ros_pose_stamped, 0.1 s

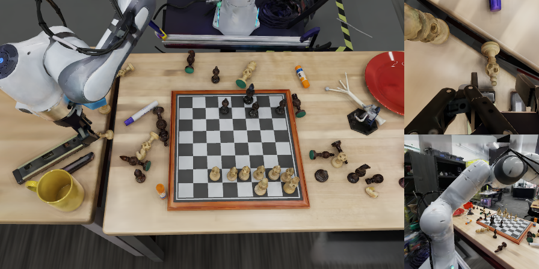R 537 -454 58, -10 17 -98, 85 52 0, 47. Camera 947 -159 844, -45 1 -89, 2 100 1
pose: {position: {x: 0.5369, y: -0.4539, z: 0.0580}, orientation: {x: -0.485, y: -0.868, z: -0.050, w: 0.087}}
gripper: {position: 0.0474}

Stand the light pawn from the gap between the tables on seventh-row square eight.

pose: {position: {x: 0.5343, y: -0.4493, z: 0.0383}, orientation: {x: -0.482, y: -0.872, z: -0.041, w: 0.071}}
gripper: {position: 0.0476}
